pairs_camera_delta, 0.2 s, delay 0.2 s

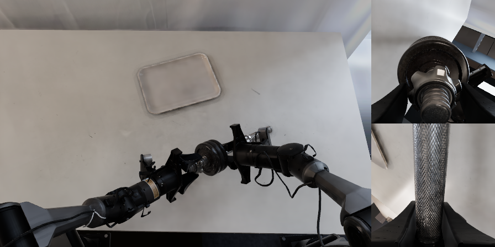R 102 82 866, -65 0 76, 21 96 18, 24. L 22 113 802, 76 -29 58, 11 -83 -55, 55. Camera 930, -1 -41 -91

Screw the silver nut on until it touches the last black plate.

R: position x=+0 y=-7 z=-4 rotation rx=+0.8 ry=-0.4 rz=+0.8 grip=-24 | L: position x=+2 y=-1 z=+1 rotation rx=+17.7 ry=-6.7 rz=+12.9 grip=-5
